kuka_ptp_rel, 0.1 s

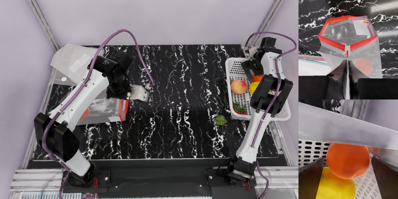R joints -21 142 127 -50 10 -39, 504 -549 53, 34 -30 -89, 21 -90 39, 88. L joints -29 93 93 -78 5 73, 290 168 200, 14 -17 -97, -96 21 -18, 2. Camera -166 45 941, 51 -1 -86, -1 -100 0

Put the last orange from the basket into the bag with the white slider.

R: PTP_REL {A1 -0.03, A2 0.20, A3 0.32, A4 -0.20, A5 -0.05, A6 0.00}
R: GRIP(47.2)
L: PTP_REL {A1 0.04, A2 0.15, A3 0.00, A4 0.18, A5 -0.16, A6 0.10}
L: GRIP(0.0)
